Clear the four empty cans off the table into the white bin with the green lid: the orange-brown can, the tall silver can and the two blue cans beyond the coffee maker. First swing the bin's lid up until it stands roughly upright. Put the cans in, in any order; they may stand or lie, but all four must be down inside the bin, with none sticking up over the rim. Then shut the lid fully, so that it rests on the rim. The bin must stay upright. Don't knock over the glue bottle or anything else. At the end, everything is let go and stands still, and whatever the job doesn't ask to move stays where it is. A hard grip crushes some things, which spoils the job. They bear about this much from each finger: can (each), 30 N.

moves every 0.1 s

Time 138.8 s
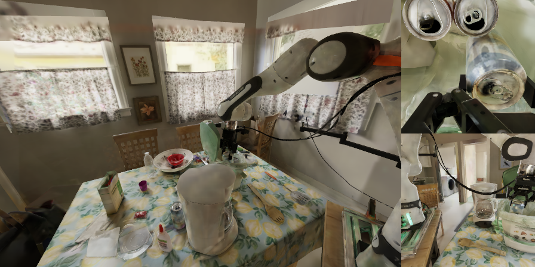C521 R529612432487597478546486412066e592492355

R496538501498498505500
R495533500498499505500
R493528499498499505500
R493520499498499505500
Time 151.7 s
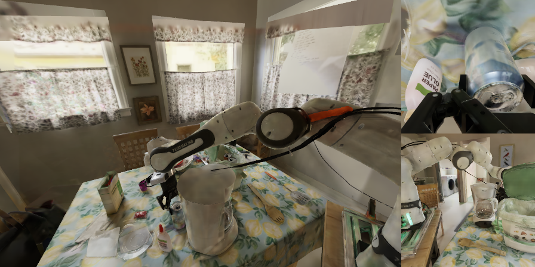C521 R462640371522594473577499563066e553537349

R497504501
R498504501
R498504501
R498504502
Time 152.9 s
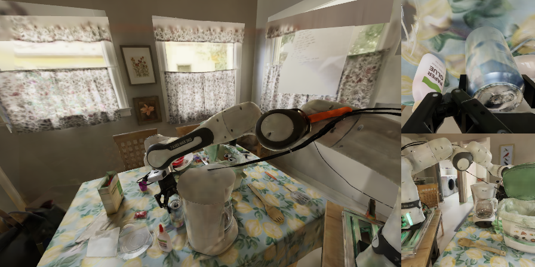C521 R460634371523594473577499564066e553537349

R496416514502513501500
R497417514502516502500
R498422512501518502500
R501445507500514501500
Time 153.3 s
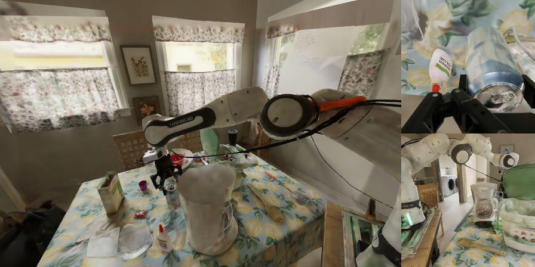C521 R458614376518595474584499554066e555529349

R503466502499509500500
R503482498498506500500
R503490496498504500500
R502491496498504500500
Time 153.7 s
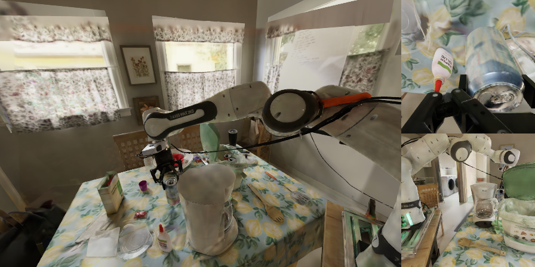C521 R458609377517595474586498551066e556526349

R502491496498504500500
R503491498498503500500
R504492500
R504493501
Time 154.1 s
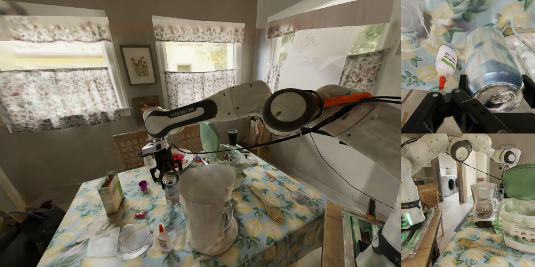C521 R458608376516595471588500548066e556526349

R504496501
R503498500
hold
hold
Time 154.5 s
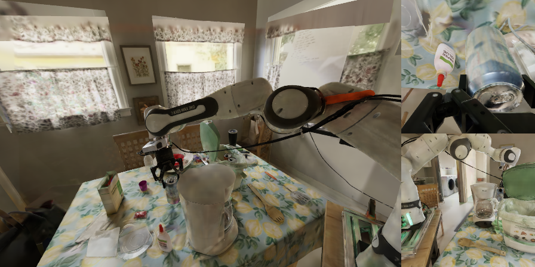C521 R459607376517594472588499548066e557524349

R499502501
R498501501
R497501501
R497501500
R497500500
R497500500
R497501500
R497501500
R497501500
R497500501
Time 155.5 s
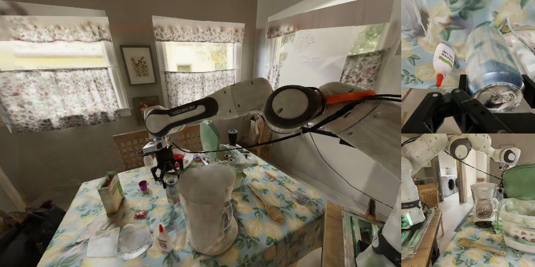C521 R459607375517594472587499548066e557524349

R497501501
R498501502
R498501502
R498501501
R498501501
R498501500
R499502500
R499502500
R499502500
R499486504501504501500
R498469507502509502500
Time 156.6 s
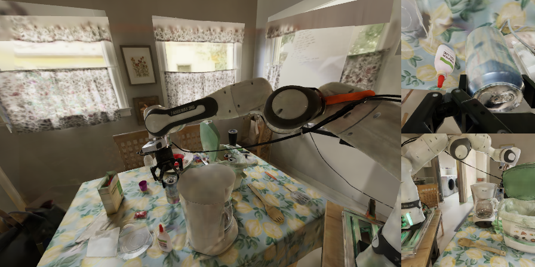C521 R458606376516595472588499547066e557523349

R499447511502515502500
R504430513503519501500
R511420514503522501500
R520417513503523499500
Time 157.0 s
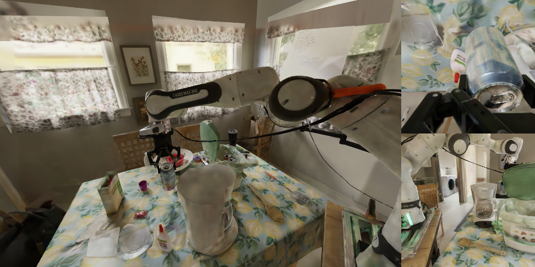C521 R455588381505596473595503530066e560517349

R530419510502525497500
R539423507502525496500
R551432504501525495500
R562438501501525494500
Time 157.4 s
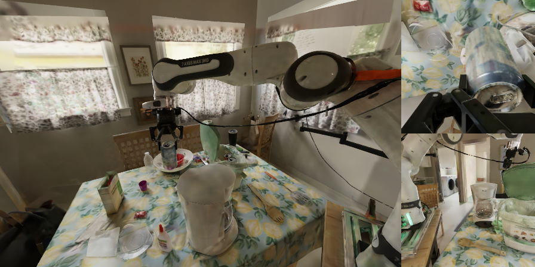C521 R460565386497597474600505506066e568505348

R568454497501522493500
R570468494501519493500
R568479491501517494500
R553491490502512495500
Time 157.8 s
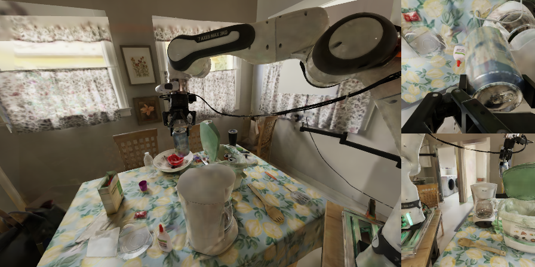C521 R474553387495596474599502487066e580491344

R553498489502511495500
R555502488502510495500
R560503488502511495500
R551502490502509496500
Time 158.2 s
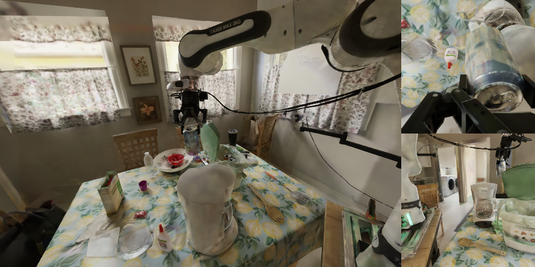C521 R486552387496596474598499479066e589482339

R553503491502509496500
R555505491502509496500
R559507491502509496500
R549506491502507497500
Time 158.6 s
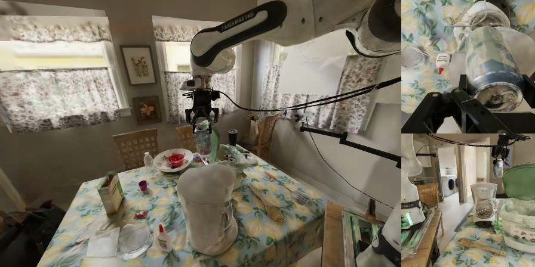C521 R498552387496596474595496470066e596477332

R550507493502508497500
R552508495503508497500
R557509498503509497500
R547508497503507498500
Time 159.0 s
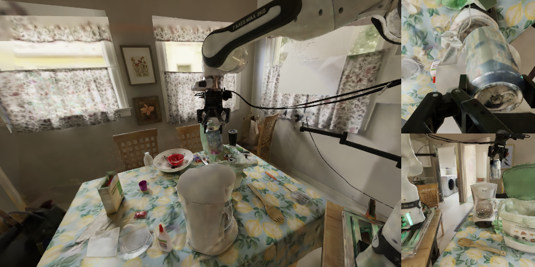C521 R510553388495597475592494461066e601473326

R547508501503508498500
R547510505503509498500
R550511510503511498500
R540510506502509498500
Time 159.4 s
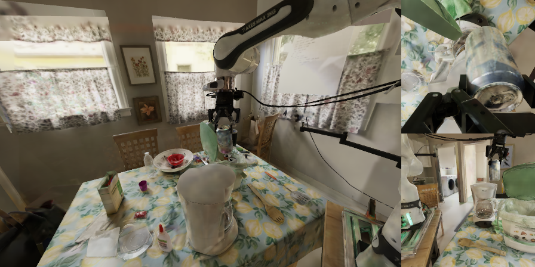C521 R521555393494597477587494452066e605471321

R536511512503510498500
R532512517504512498500
R533513524504515498500
R527511517503512498500
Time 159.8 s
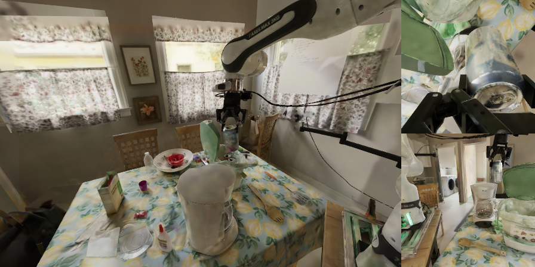C521 R529557400491598480581495442066e607470320

R523512521503512497500
R517512526504513497500
R514515534504515497500
R511514527503511497500
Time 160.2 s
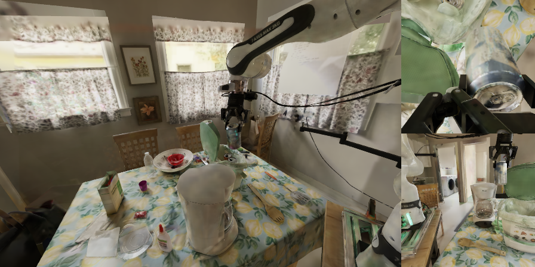C521 R533559409488598483573497431066e607471322

R509516532503511496500
R506516537504511496500
R504516544505513495500
R503513535504509496500
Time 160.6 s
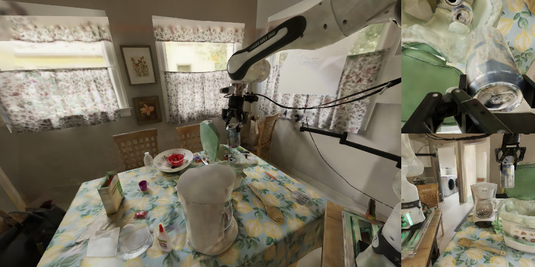C521 R534563419486598488564499423066e606473328

R502514536503510496500
R501515539503511496500
R500517545504513496500
R500514535503510496500
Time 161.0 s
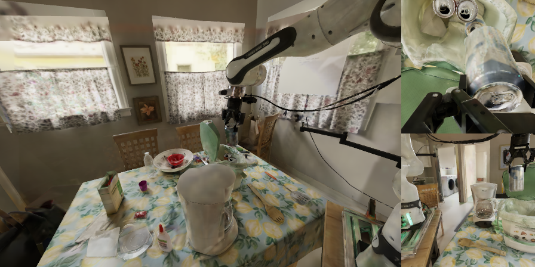C521 R534566430485599492554501416066e605475335

R499517536503510496500
R497517538503511496500
R496519544504513496500
R497516534503510496500
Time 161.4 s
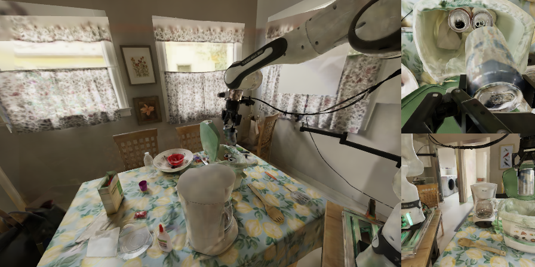C521 R534570441485599496544503410066e603480342

R495517532502509496500
R494516529502509496500
R493515528503508496500
R494515526503508496500
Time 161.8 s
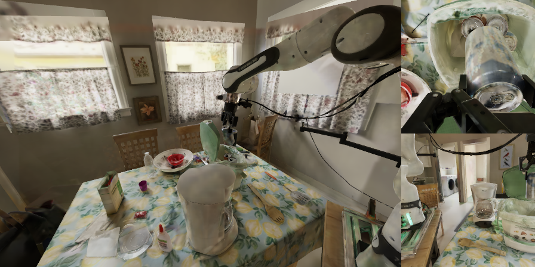C521 R532574449485599498535504407066e601484349

R495513522503506496500
R497510515502504496500
R498508513502503497500
R498507511502503497500
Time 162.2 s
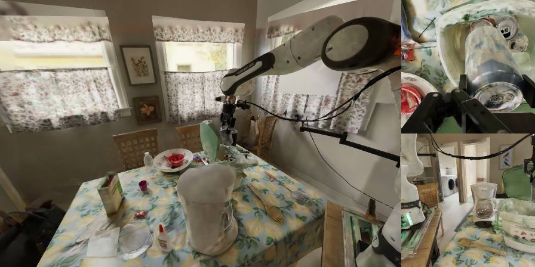C521 R531577454485599500531505405066e600487352

R499507510502503496500
R499507510502503496500
R498508510502503496500
R498508510502503496500
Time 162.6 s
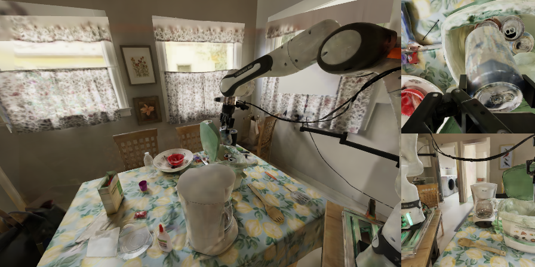C521 R530578457485599501528505404066e599489354

R499507507502502496500
R500506505501501496500
R501504503501501496500
R502503502501500496500
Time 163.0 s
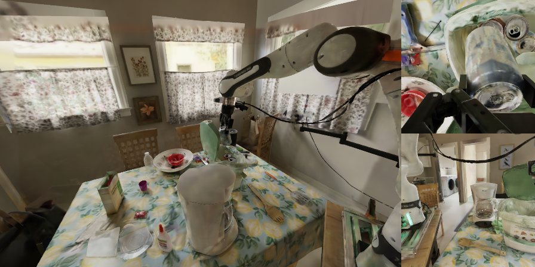C521 R530579458485599501526505404066e598490355

R502503500501500496500
R502503499501500496500
R501503498501500497500
R501502498
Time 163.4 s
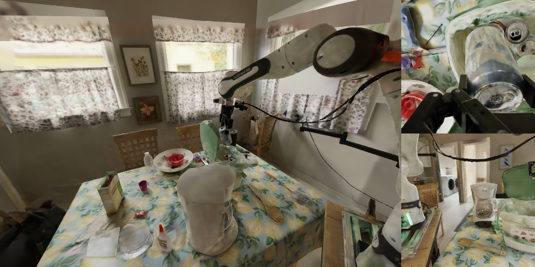C521 R530579459488599503526506404066e598490355

R501501498
hold
hold
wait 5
R502500499
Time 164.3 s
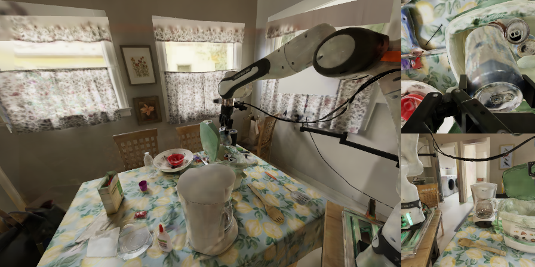C521 R530580459488599503526506404066e598490355

R502500499
hold
hold
hold
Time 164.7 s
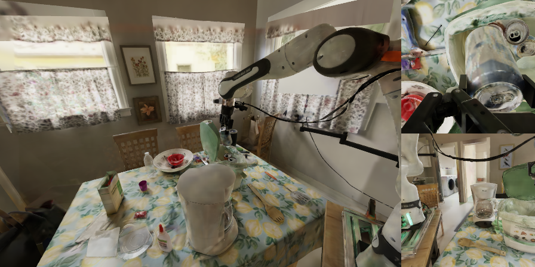C521 R530580459488599502526506404066e598490356

hold
R493502498500500504500
R486505496501501508500
R474512493502501515500
R466517490502502520500
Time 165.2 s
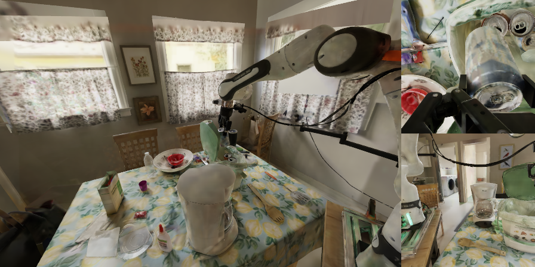C521 R525582458481598504525509403066e599490356

R471527489501501519500
R479535491501500515500
R488532494501499511500
R493537498501499508500
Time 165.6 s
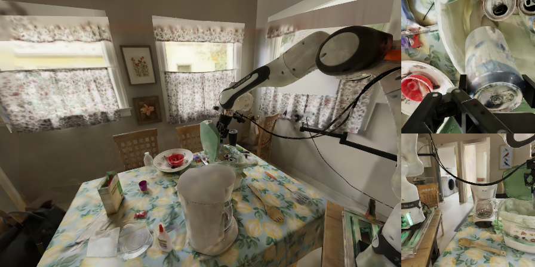C521 R519592455469595505522512403066e600491357

R495541501501499506500
R497546503501499504500
R497536504501499504500
R498537505501499503500
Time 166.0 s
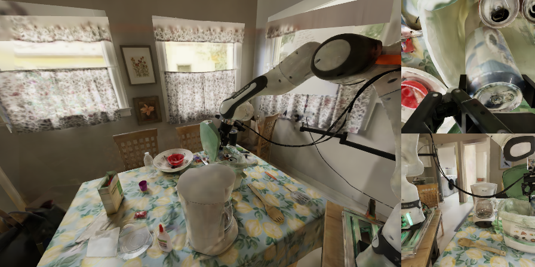C521 R519604454468595505522512403066e599494360

R501539505501499503500
R503542505501499503500
R503545506501499503500
R502544506501499503500
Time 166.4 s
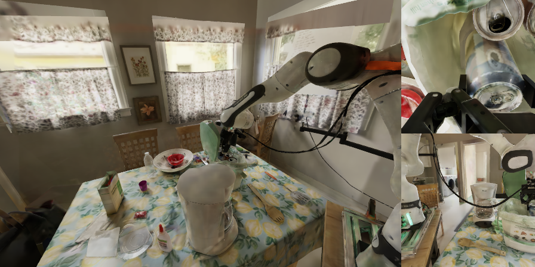C521 R521615453467594505522512403066e599498363

R500539507501499503500
R499528507
R498523507
R498519508
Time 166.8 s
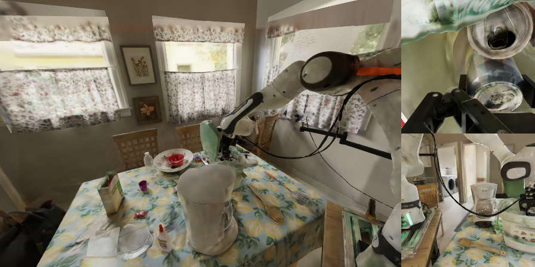C521 R521624453467594504522512403066e598502366

R498517508
R498516509
R498515509
R498515509
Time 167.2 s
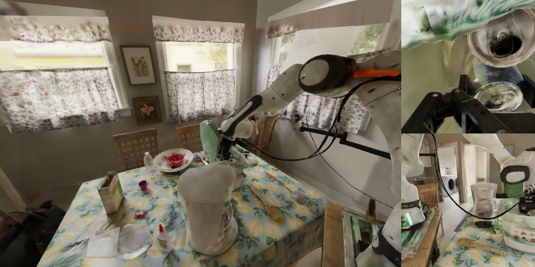C521 R521627453466594505522513403066e598504367

R498516508
R498516508
R498515508
R498512508500499502507
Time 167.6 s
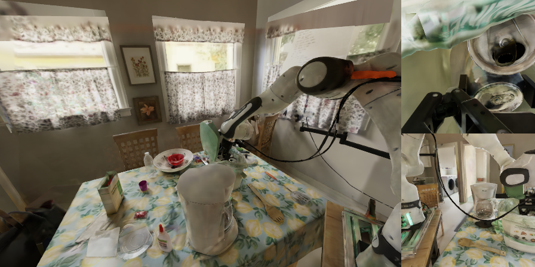C521 R521629453466594505522513403066e597505368

R498510508500499501507
R498508508500499501506
R498506509
R498506509
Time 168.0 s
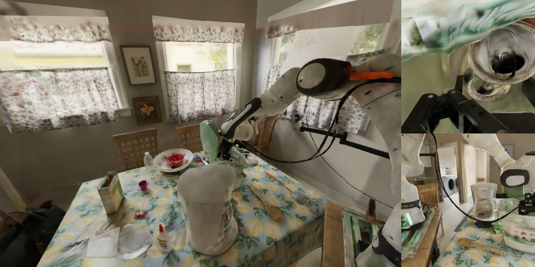C521 R521630453466594505522513403073e597506369

R498505507
R498504505
R498502502
hold
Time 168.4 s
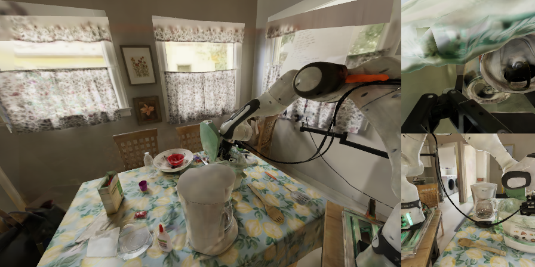C521 R520632455465594505522514404073e596508370

hold
R501499498
R502499498
R502499498
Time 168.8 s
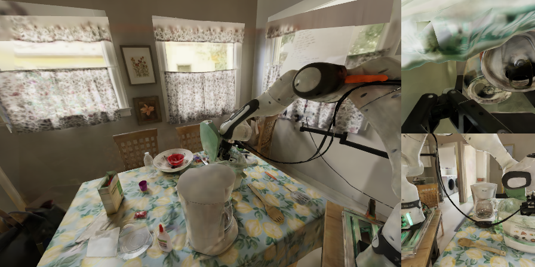C521 R520632455465594505523514404073e596508369

R502499498
R502499498
R501499498
R501499499
R501499499
R501499499
R501499499
R501499499
R501499499
R501499499
R501499499
R501499499
R501499499
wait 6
R505488498
R509476497
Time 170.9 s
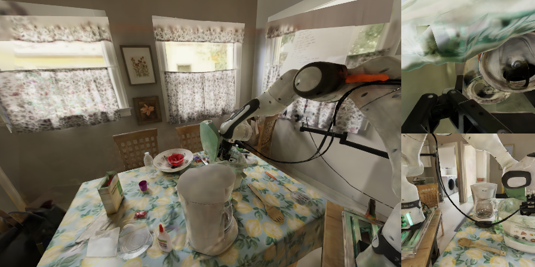C521 R521631455465594505523513404073e597506369

R516456496
R522440494500501501500
R524429492499505500500
R526424490498510499500
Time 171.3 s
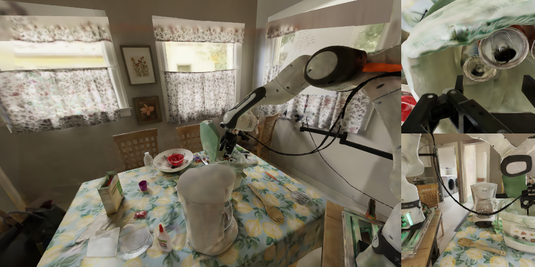C521 R527615455465594505520513403073e600497363

R523425489496516498500
R521428488495521497500
R518432489494525496500
R515435490494526496500
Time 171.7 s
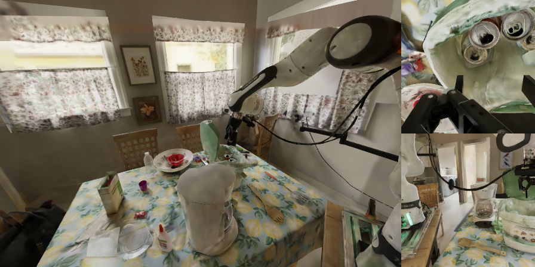C521 R533592453469595506501507400073e604485351

R510438491494527495500
R507440492495527495500
R504444494495527494500
R502446497495527493500
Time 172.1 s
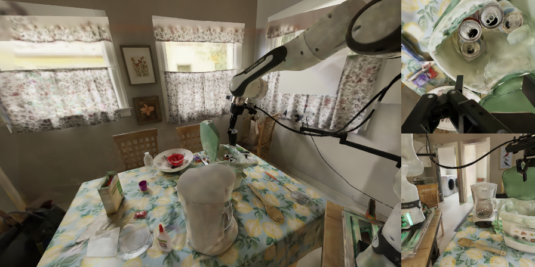C521 R536574449473596507474500403073e605479342

R497449499495527493500
R493452501495527493500
R486457501495527493500
R481460501496527493500
